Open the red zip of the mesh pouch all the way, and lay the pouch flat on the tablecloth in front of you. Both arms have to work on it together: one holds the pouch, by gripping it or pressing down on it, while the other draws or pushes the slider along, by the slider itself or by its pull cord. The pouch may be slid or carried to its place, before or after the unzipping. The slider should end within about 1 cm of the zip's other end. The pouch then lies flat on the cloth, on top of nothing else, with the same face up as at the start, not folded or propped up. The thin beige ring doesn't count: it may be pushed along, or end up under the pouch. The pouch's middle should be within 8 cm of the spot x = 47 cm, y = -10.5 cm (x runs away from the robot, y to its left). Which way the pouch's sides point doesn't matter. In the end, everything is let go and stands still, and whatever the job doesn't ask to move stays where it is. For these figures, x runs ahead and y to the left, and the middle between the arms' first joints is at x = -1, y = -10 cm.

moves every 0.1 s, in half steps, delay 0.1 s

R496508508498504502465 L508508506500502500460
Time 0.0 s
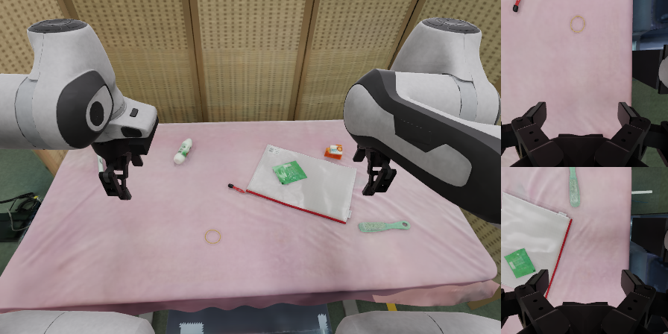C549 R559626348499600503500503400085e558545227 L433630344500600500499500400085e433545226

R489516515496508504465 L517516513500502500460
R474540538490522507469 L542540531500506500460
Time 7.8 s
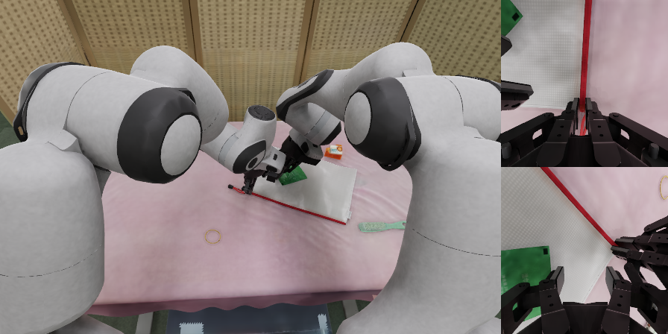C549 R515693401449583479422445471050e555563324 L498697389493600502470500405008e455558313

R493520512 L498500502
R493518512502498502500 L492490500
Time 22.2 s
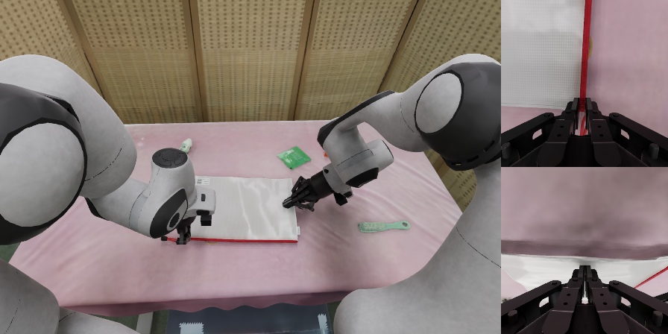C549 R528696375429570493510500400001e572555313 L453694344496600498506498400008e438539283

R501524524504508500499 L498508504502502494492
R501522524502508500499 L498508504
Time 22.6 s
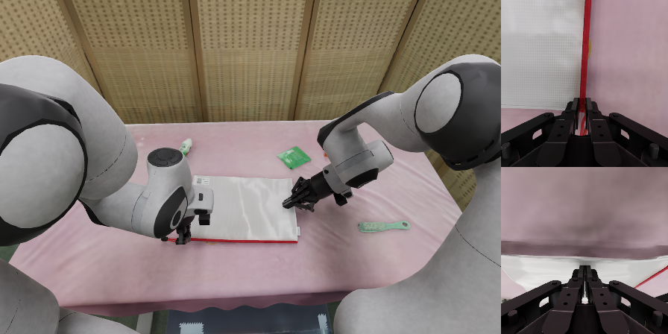C549 R528696375429570493510500400001e572555313 L453694344499600497506497400008e438539283

R501522524502508500499 L498508504
R501522524502508500499 L498506504
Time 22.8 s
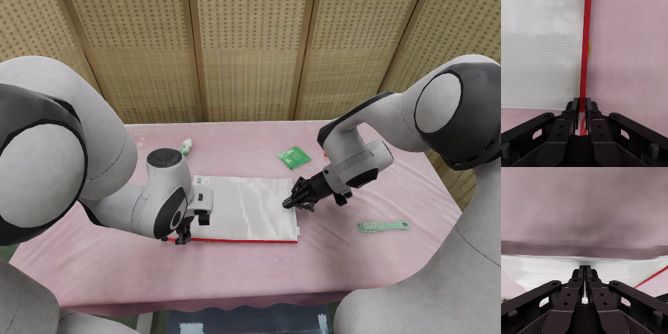C549 R528696375429570493510500400001e572555313 L453694344499600498506498400008e438539283

R501522524502508500499 L498506502
R501522522502508500499 L498504500
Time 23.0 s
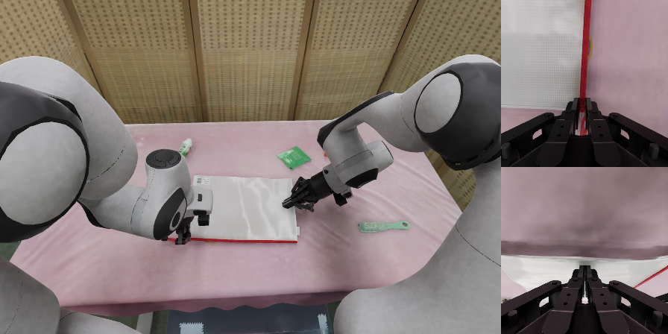C549 R528696375429570493509500400001e572555313 L453694344499600499505499400008e438539284

R501522522502508500499
R501522522502508500499
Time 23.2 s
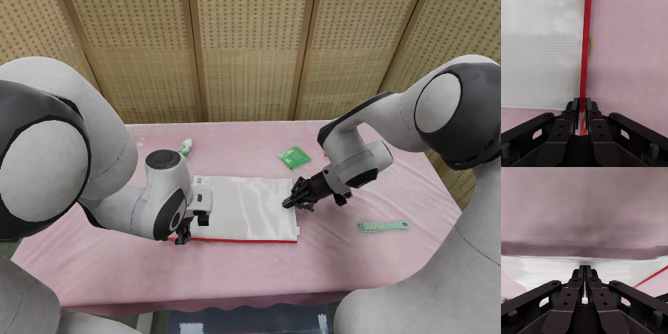C549 R527696375429570493509500400001e572555314 L453695345500600499505499400008e438539284

R503522522504508500499
R503522522504506500499
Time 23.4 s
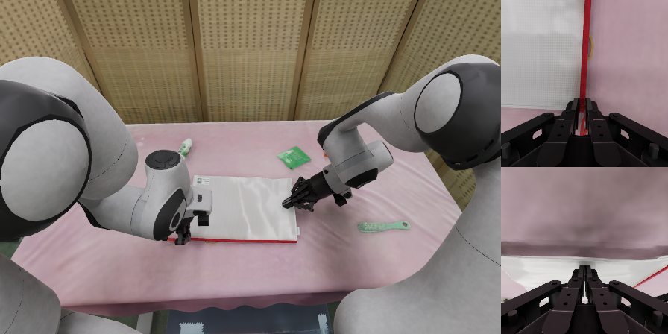C549 R527696375428570493509500400001e572555314 L453695345500600499505499400008e438539284

R503520520504506500499
R503520520502506498499
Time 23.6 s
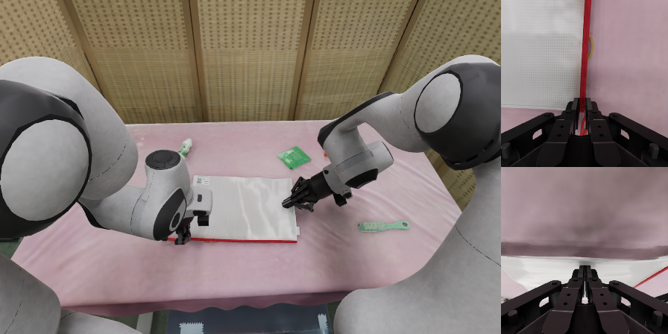C549 R527696375428569494509500400001e572555314 L453695345500600499505499400008e438539284

R503520520502506498499
R503520520502506498499
R503520520502506498499
R503520520502506498499
R503522516502506498499 L512500499
R503524510502506498499 L522500499500502500493
R503524510502506498499 L556500499
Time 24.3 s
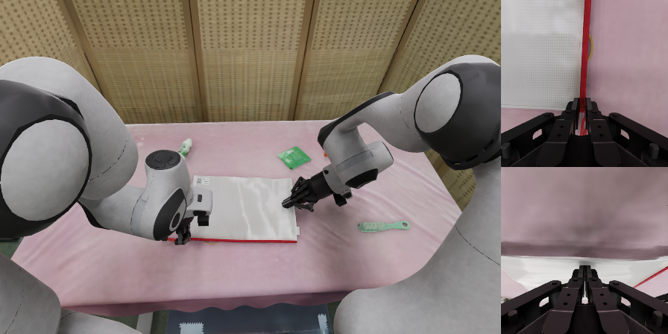C549 R527696375428569494509500400001e572555314 L453695345500600499505499400008e438539284

R503524510502506498499 L588502501
R503524510502506498499 L626502504
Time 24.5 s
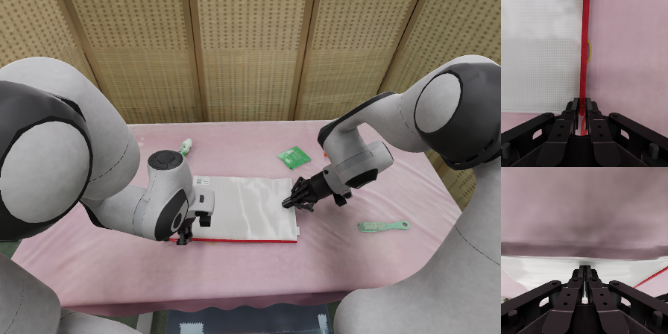C549 R527696375428569494509500400001e572555314 L454695344500600499504499400008e439539284

R503524510502506498499 L652502505
R503524510502506498499 L664502506
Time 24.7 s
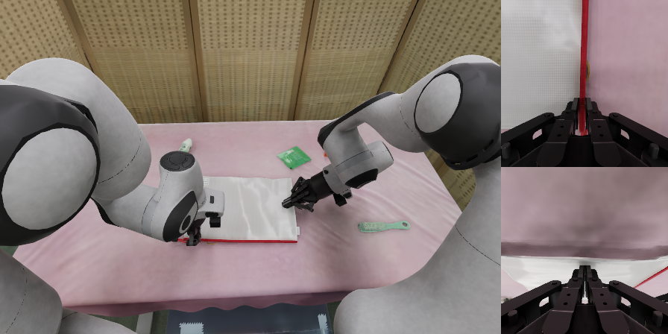C549 R527696375428569494509500400001e572555314 L463695344500600499503499400008e441540285

R503524510502506498499 L668502508
R501524510502506498499 L668502508
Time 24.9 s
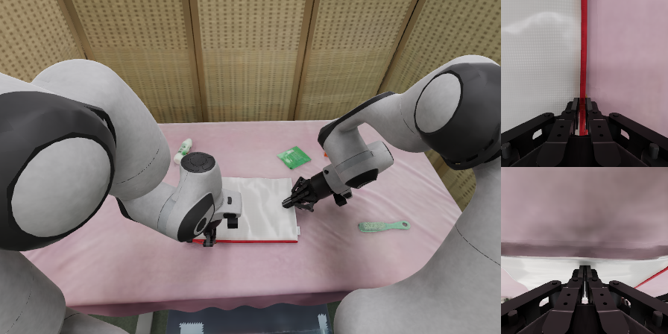C549 R528696375428569494509500400001e572555314 L474695344500600499503499400008e444541287

R501524510502506498499 L668502510
R501524510502506498499 L668502510
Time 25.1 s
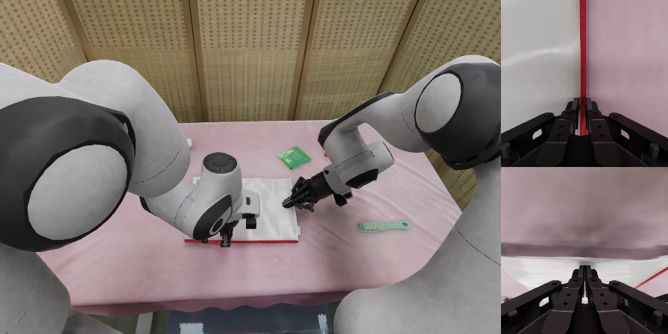C549 R528696375428569494509500400001e572555314 L482695344501600499503499400008e447542288

R501524510502506498499 L670502511
R499524510502506498499 L670502509
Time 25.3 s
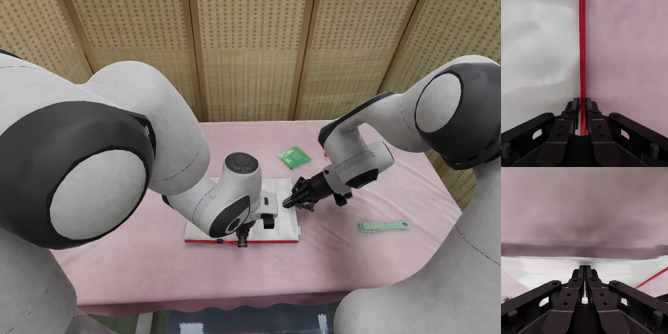C549 R528696375428569494509500400001e573555314 L496696344501600499503499400008e452544291

R499524510502506498499 L672502507500496502492
R499524510502506498499 L666502506
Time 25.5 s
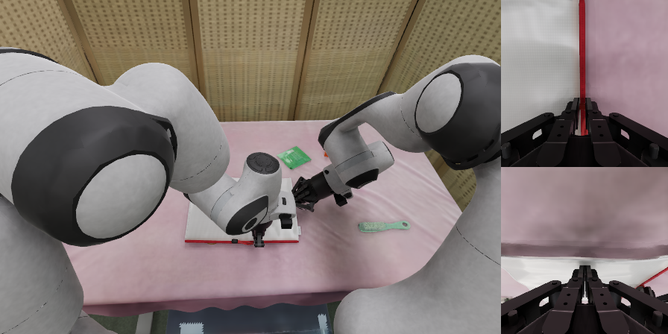C549 R528696375428569494509500400001e573555314 L507696344501600499503499400008e456546293

R499524510502506498499 L660500504
R499524510502506498499 L638500503
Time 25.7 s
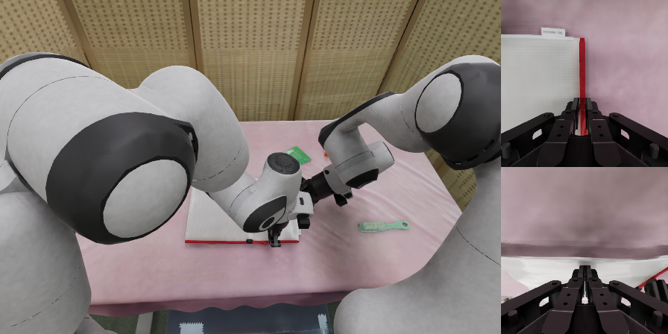C549 R528696375428569494509500400001e573555314 L518696345501600499504499400008e460548295

R499524510502506498499 L620498501
R499524510502506498499 L590498500502496504492
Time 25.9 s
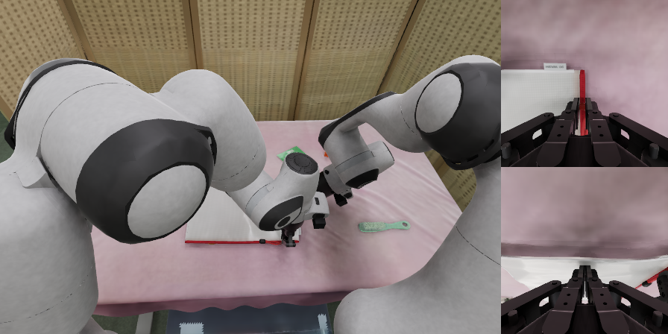C549 R528696375428569494509500400001e573555314 L527697345501600499504499400008e464551297

R499524510502506498499 L568496498502496504492
R499522510502506498499 L546498497500496504492
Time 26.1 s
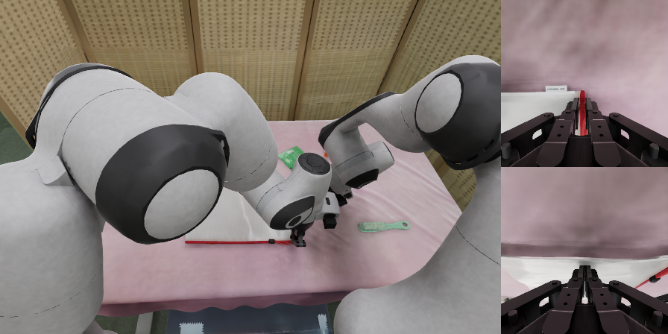C549 R528696375428569494509500400001e573555314 L533697345502600499504499400008e466552298

R499522510502506498499 L530498496500496506492
R499522510502506498499 L520498495500496506520
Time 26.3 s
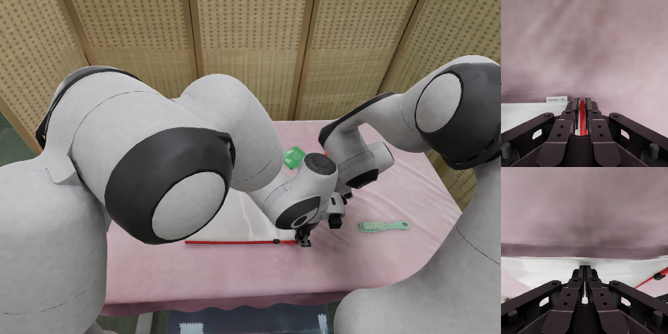C549 R528696375428569494509500400001e573555314 L535697346502600499504499400008e467553298

R499522510502506498499 L518500495502496504520
R501496510502506498499 L512476495502496504519
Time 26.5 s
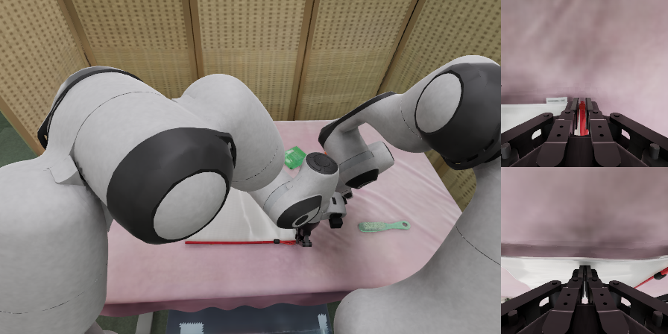C549 R528696375428569494508500400001e573555314 L536697345501600498504498400014e468553299

R503470510502506498499 L502450500502494504510
R517428509502506498499 L473412508502494504500
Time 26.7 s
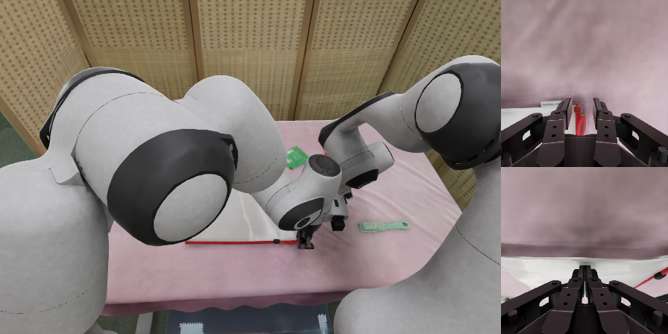C549 R528696375428569494508501400001e573555314 L537697344501600498503498400027e468553298

R531388510500506498499 L447378513504492502500
R530394506500506498499 L449390511504494502500
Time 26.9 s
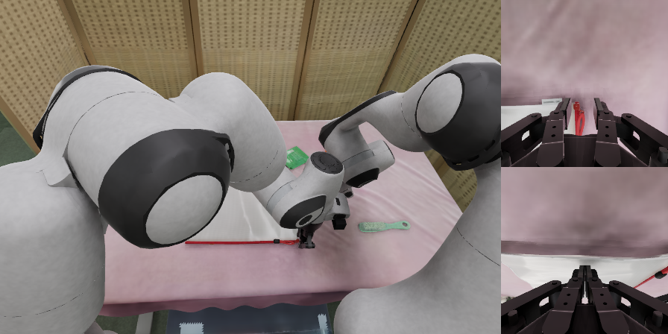C549 R528694377428569495508502400001e572554312 L536693344500600498503498400028e466552296

R526416496 L456418503
R517450485 L470452496
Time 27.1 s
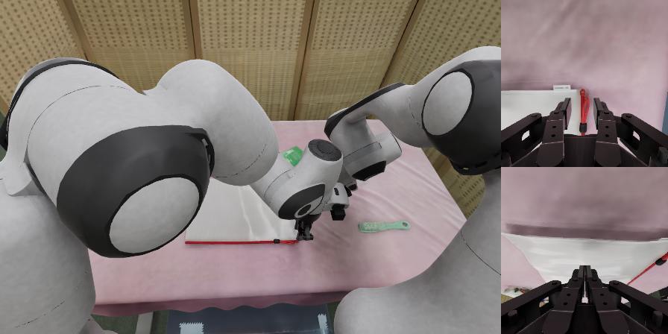C549 R530687379428569497507503400001e571551308 L533686346500600499504499400028e462548293

R509474479494502498499 L483478491
R505484478492502500499 L489488491
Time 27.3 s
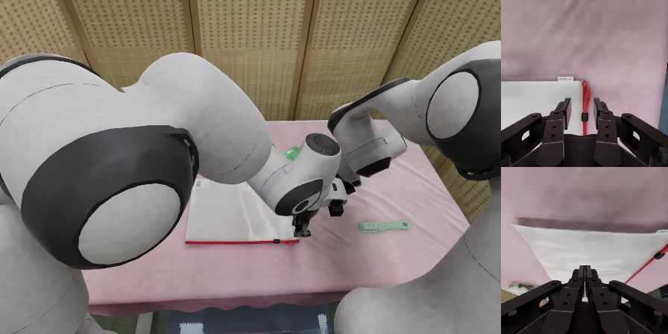C549 R531684379428570498507504400001e570549305 L531683346500600499504499400028e460546290

R507486484494502500499 L492490496
R506488494 L496490502
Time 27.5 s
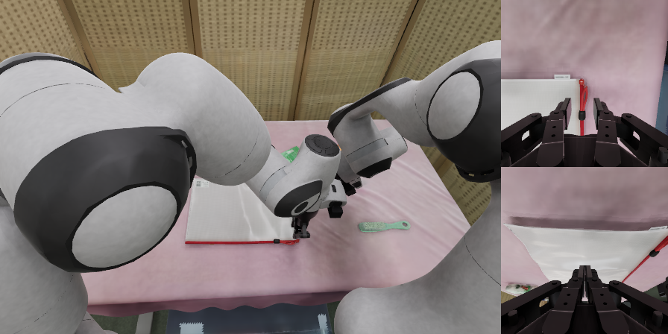C549 R531684377428570497507502400001e570548305 L531683345500600499504499400028e460546290

R506490500 L498490504
R502494502 L500492504
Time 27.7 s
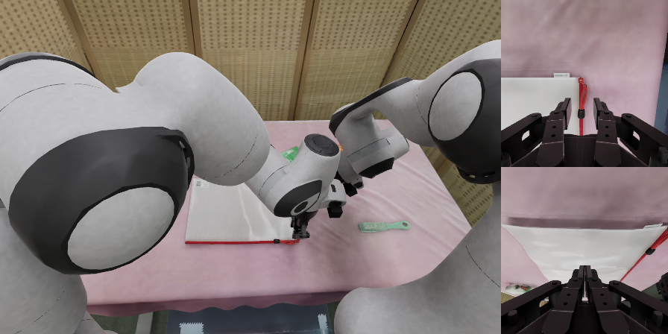C549 R532683376428570496506501400001e570548304 L530682345499600499505499400028e459545289

L500496502
hold
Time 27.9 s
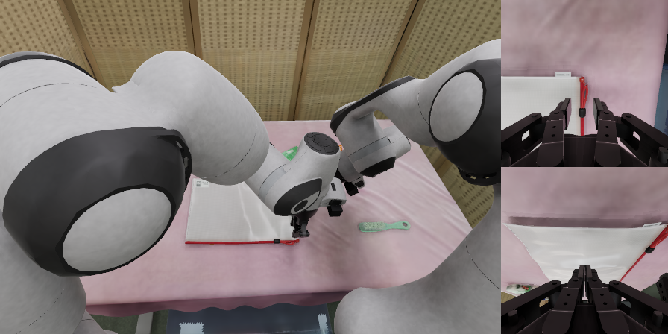C549 R532682376429570497506501400001e569547303 L530681345499600499505499400028e459545289

hold
hold
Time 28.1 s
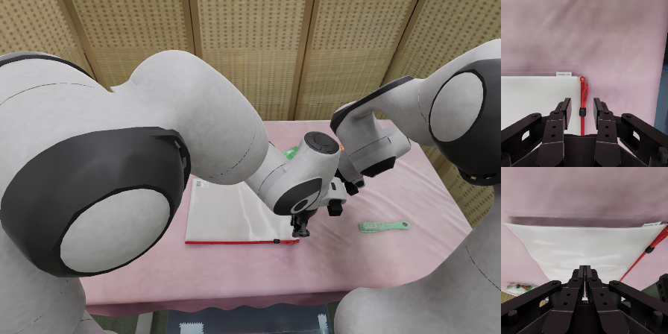C549 R532682376429570497506501400001e569547303 L530681345499600499505499400028e459545289

hold
hold
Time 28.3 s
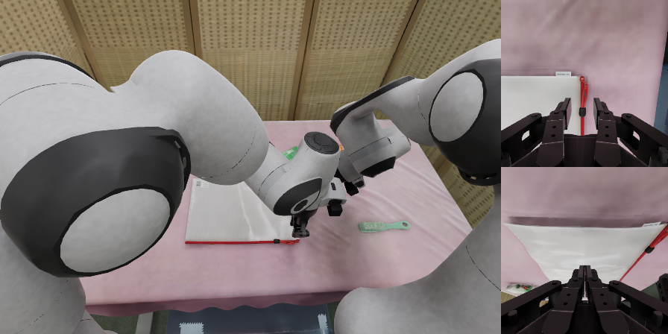C549 R532682376429570497506501400001e569547303 L530681345499600499505499400028e459545289

hold
hold
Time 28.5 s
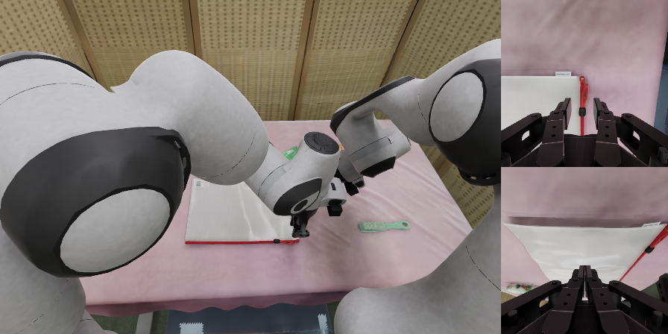C549 R532682376429570497506501400001e569547303 L530681345499600499505499400028e459545289

hold
hold
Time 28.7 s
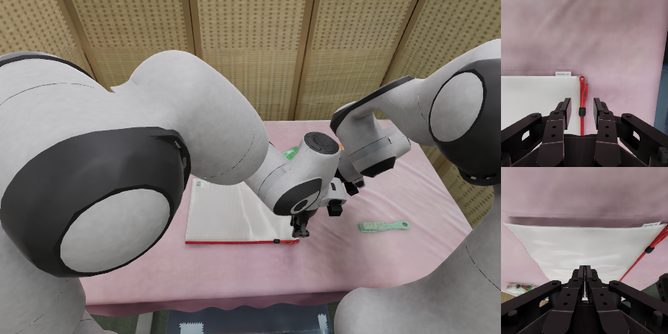C549 R532682376429570497506501400001e569547303 L530681345499600499505499400028e459545289

hold
hold
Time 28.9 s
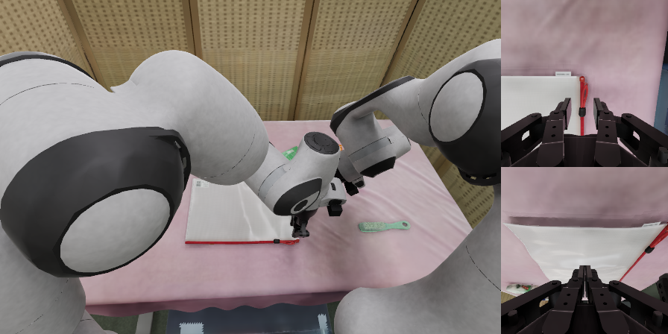C549 R532682376429570497506501400001e569547303 L530681345499600499505499400028e459545289

hold
hold
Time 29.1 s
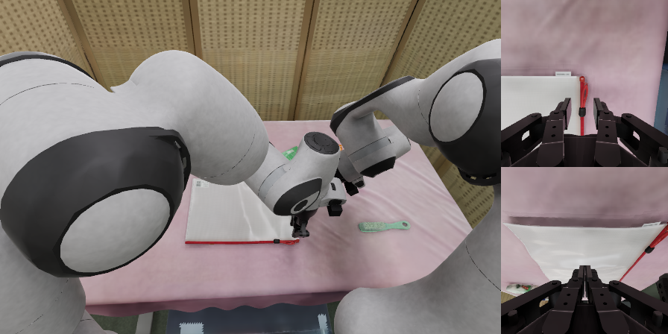C549 R532682376429570497506501400001e569547303 L530681345499600499505499400028e459545289

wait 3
R500500504
R500500504
R502500504
done
